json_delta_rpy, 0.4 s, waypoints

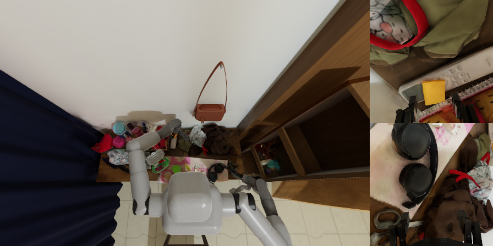R 178 -285 113, 46 54 -71, 47 53 71, 72. L 487 121 56, 6 9 -99, -85 52 -1, 51. Camera 79 17 1323, 37 1 -93, -2 -100 -2

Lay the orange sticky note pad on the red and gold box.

{"right": {"position": {"x": 0.1, "y": -0.1, "z": -0.1}, "rotation": {"roll": 0.0, "pitch": 0.0, "yaw": -0.1}, "grip": 1.00}, "left": {"position": {"x": 2.0, "y": 4.6, "z": -29.7}, "rotation": {"roll": 0.2, "pitch": 0.1, "yaw": -0.2}, "grip": 0.72}}
